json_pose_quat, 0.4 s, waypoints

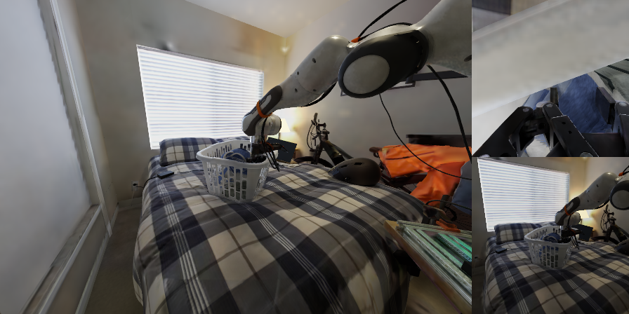R 610 -447 130, 6 -1 -100, 53 85 2, 41. Camera 470 332 415, 30 -92 -24, -95 -31 0
{"arm": {"position": [0.610, -0.447, 0.130], "rotation": [0.032, 0.277, 0.960, 0.002], "gripper": 0.041}}

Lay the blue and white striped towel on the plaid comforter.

{"arm": {"position": [0.621, -0.454, 0.108], "rotation": [0.046, 0.276, 0.960, -0.002], "gripper": 0.042}}
